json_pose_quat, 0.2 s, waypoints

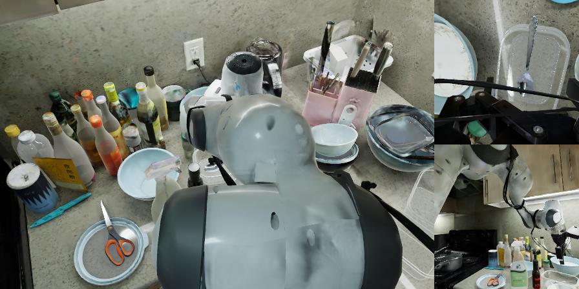R 652 -249 165, 26 -9 -96, -96 7 -27, 88. Camera 78 11 877, 61 -21 -76, -34 -94 -1
{"arm": {"position": [0.652, -0.249, 0.165], "rotation": [0.068, -0.670, 0.730, -0.121], "gripper": 0.088}}

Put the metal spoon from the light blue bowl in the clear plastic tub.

{"done": true}
